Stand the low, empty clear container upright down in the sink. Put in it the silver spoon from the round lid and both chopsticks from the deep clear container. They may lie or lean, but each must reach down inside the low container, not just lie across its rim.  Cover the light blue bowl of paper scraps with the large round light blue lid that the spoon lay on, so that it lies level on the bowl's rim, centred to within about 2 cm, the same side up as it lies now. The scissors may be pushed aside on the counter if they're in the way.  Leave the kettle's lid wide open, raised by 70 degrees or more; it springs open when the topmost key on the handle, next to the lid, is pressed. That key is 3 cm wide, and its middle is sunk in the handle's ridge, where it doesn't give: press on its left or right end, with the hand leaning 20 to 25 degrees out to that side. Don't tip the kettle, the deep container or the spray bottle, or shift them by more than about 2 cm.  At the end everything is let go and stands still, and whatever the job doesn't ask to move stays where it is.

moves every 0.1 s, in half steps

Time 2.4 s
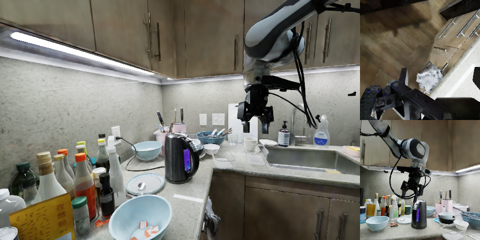C508 R566536375492597478408484463088e622446284

R533550688508518502500
R534550690508518502500
R531550690507518503500
R528550689508518505500
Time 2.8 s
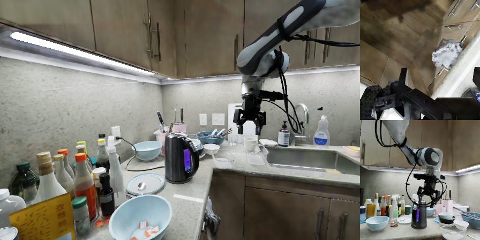C508 R572544401489598484405485472088e614447301

R526550690507518508500
R526550693507520508500
R527550694507520508500
R528552696509520506500
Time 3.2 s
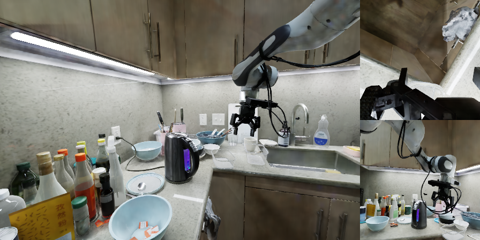C508 R577551423486598488403483482088e608452317

R526552697509518506500
R526552697509518506500
R527552699509518506500
R526548690509516506500
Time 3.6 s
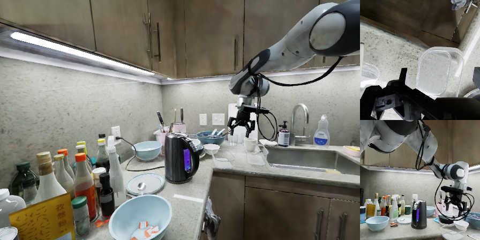C508 R582559451482598495402482492088e604466337

R525546677508516505500
R517534640505512504500
R508524610502510503500
R499508571500508504500
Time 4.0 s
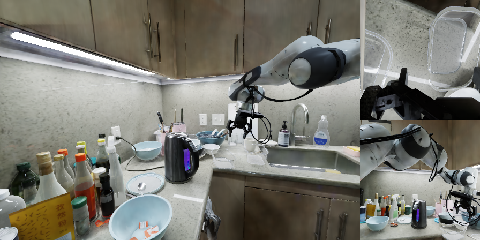C508 R586566470481598499402481497088e604481351

R494498544500506504500
R491490524500504504500
R494486513
R495486508
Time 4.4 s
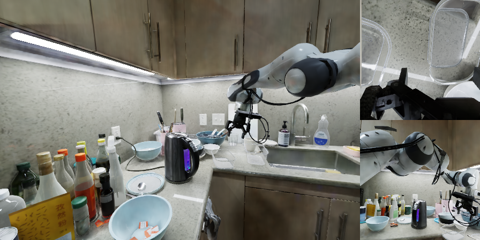C508 R586567474481598500402481498088e605486354

R496488505498504504500
R498494504
R498498504
hold
